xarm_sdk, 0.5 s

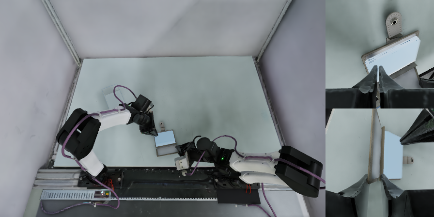R 129 -46 47, 20 86 -48, 70 21 68, 16. L 221 60 28, 12 -46 -88, 7 -88 47, 0. Camera -173 0 944, 51 3 -86, 1 -100 -2
right.set_servo_cartesian([128.7, -46.4, 47.0, 125.1, -34.2, 145.6])
right.set_gripper_position(162)
left.set_servo_cartesian([221.1, 60.3, 27.6, 151.7, -4.0, 6.6])
left.set_gripper_position(0)

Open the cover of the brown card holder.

right.set_servo_cartesian([132.4, -42.8, 50.8, 123.4, -34.0, 146.6])
right.set_gripper_position(150)
left.set_servo_cartesian([216.6, 62.6, 20.4, 152.9, -3.6, 6.9])
